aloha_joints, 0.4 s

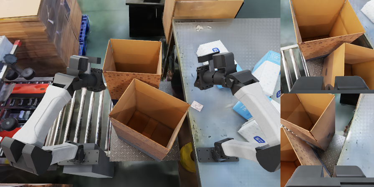R joints 17 72 72 -49 -9 0, 288 -231 535, 57 34 -75, 39 -91 -12, 0. L joints -17 74 70 -46 15 -6, 284 212 524, 52 -43 -74, -36 -89 26, 0. Camera -122 46 1212, 48 -1 -88, -2 -100 0
[-0.295, 1.284, 1.226, -0.811, 0.260, -0.104, 0.00, 0.305, 1.265, 1.254, -0.852, -0.158, 0.004, 0.00]

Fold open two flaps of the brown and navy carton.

[-0.307, 1.316, 1.215, -0.864, 0.296, -0.120, 0.00, 0.327, 1.293, 1.246, -0.898, -0.173, 0.028, 0.00]
